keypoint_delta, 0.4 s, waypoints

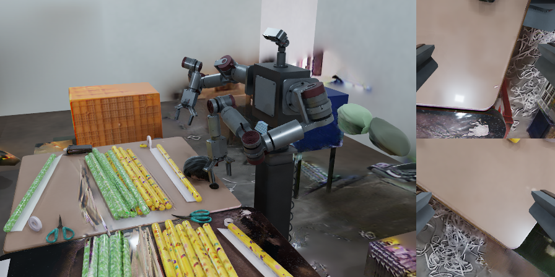R -155 713 2221, -29 95 -13, -84 -19 51, 82. L 58 784 1599, 12 99 1, 83 -10 55, 82. Camera 855, 0 34 94, 100 0 0

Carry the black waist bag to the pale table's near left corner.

R500500500500500500500500500 L481509590493509426459490517
